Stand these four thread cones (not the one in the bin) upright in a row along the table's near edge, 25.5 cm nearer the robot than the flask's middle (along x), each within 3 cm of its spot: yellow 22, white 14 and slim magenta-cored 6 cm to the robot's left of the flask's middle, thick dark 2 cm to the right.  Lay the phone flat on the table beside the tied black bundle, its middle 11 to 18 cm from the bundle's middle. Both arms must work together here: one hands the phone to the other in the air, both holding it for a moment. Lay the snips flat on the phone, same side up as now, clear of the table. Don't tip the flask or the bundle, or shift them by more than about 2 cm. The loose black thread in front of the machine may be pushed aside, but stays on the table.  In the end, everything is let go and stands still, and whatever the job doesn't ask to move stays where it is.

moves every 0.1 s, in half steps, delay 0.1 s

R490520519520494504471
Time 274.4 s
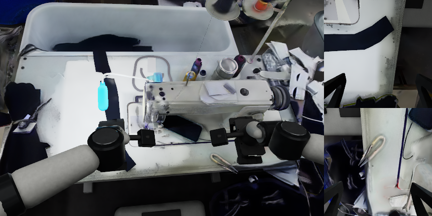C563 R580674304500600497493503600089e640588257 L488675298499600499511500401090e440587240

R477540534539488507471
R471556534547484512460
R466560527545484512468
R471556534547486512460e493542509
R469558533549484512469e489546513
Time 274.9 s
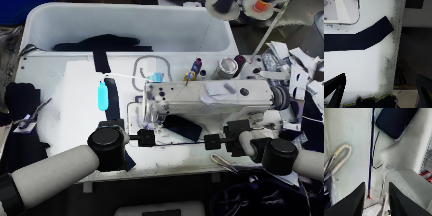C563 R576683314492593535484464592023e641596257 L488675298499600499511500401090e440587240

R465550533549484512485
R463546537551484513500
R466548523543486512500
R470546517537488511500
R477522510521492508500
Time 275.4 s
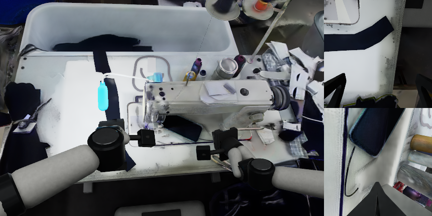C563 R571695323478569569478427565000e638610259 L488675298499600499511500401090e440587240

R486510499506496503500
R488500497
R492498499
R490498499
R492498499
R494500499
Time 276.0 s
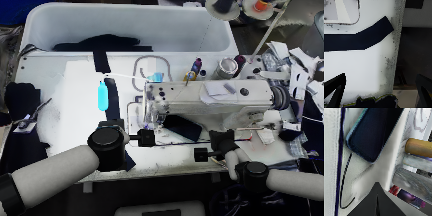C563 R569697325476564573478423560000e637615259 L488675298499600499511500401090e440587240

hold
hold
R484514517504500502500
R473528536510500505500
R468532549510500505500
R470526550508500505500
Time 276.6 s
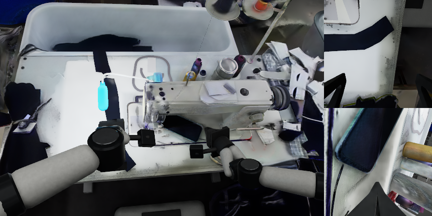C563 R565700329474560575479420557000e634619261 L488675298499600499511500401090e440587240

R476516546502500502500e480542504
R482510541e486532503
R491522515480500494500
R496532500467500489500
R502524502465500489500
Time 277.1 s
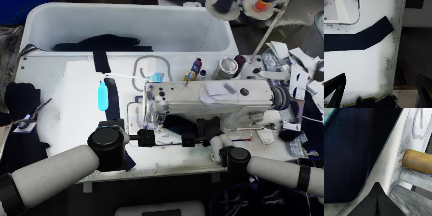C563 R561705338475565572478424561000e630626264 L488675298499600499511500401090e440587240

R502522504467500487500
R497514492481502492500
R488506477494502499500
R487510463
R485508463
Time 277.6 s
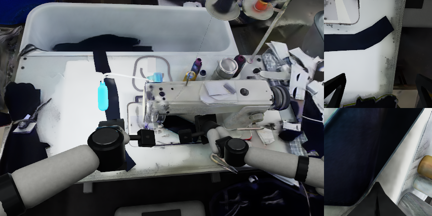C563 R560707337480577560474437573000e628623268 L488675298499600499511500401090e440587240

R489508465
R489508465
R494484471506500503500
R500458478516500505500
R512462479506504521500
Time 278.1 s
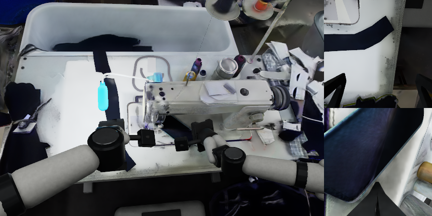C563 R555705331478575562475434571000e629624266 L488675298499600499511500401090e440587240

R524480478491510533500
R530498475478514540516
R527504470474514542516
R521506472474514544533
R520508474474516544521
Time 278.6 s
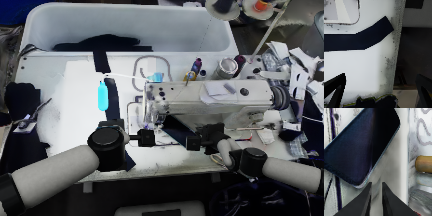C563 R558699326458571556502439579018e637620258 L488675298499600499511500401090e440587240

R516510473474516544530
R514510475474516544521
R516514477474516542531
R516516479474516542521
R516516481474516544529
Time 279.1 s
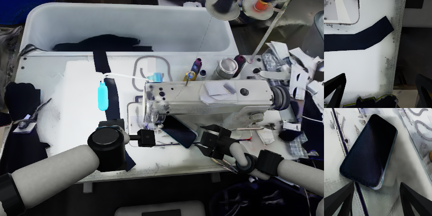C563 R558699320436561548532464588065e641619252 L488675298499600499511500401090e440587240

R518516481474514544520
R527518486474514542511
R531518489474514542500
R525514492484510523500
R512510495493504505500
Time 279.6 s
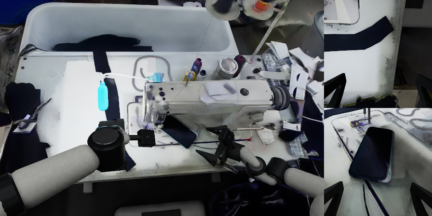C563 R562701318422543545549497587088e642622248 L488675298499600499511500401090e440587240

R504502498
hold
R504502500
hold
hold
hold
